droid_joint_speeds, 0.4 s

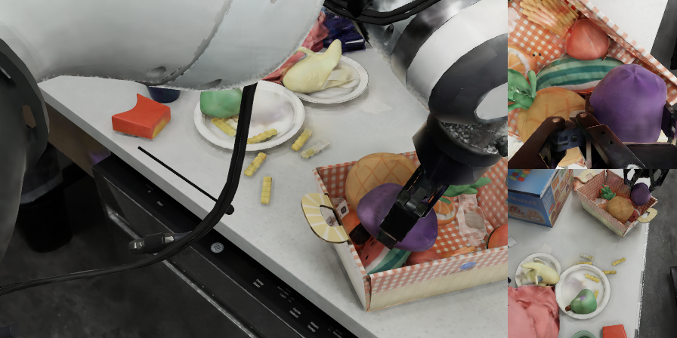R joints -20 28 -2 -89 16 110 -115, 634 -183 123, -2 27 -96, -100 3 3, 59. Camera 154 -315 632, 61 42 -67, 56 -83 0

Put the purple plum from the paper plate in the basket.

[0.00, 0.04, 0.01, -0.01, 0.01, 0.05, -0.02, 0.79]
